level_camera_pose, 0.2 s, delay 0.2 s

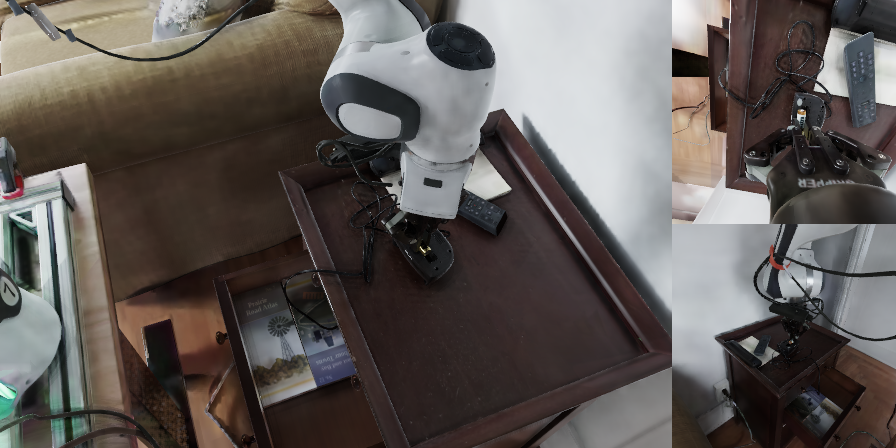R 120 712 443, -1 100 -2, 85 2 52, 14. Camera 1026, 0 83 55, 100 0 0
R530678361499600498585502552014

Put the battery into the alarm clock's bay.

R532681362500600500585500552000
